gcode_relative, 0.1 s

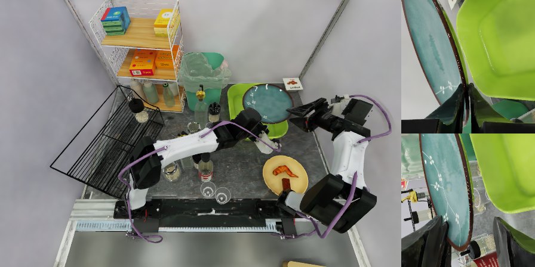R 322 -337 254, 80 42 -42, -25 -41 -88, 50. L 309 -198 236, 49 -74 -47, -36 32 -87, 4. Camera -114 17 859, 50 2 -86, 0 -100 -2

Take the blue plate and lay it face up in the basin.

T1 G91 G1 X2.1 Y1.3 Z-1.3 A0.0 B0.0 C0.0 S49.7
T2 G91 G1 X0.0 Y0.0 Z0.0 A0.0 B0.0 C0.0 S0.0
